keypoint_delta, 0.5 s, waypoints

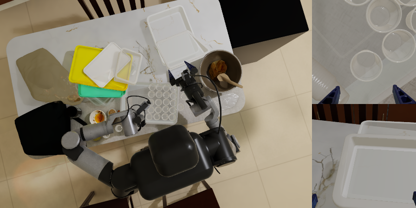R 121 1247 317, -45 29 84, 88 -2 48, 103. L -105 1319 31, 14 98 15, 74 0 -67, 59. Camera 1410, 0 100 8, 100 0 0

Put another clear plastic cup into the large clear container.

L378499436476504467494503495
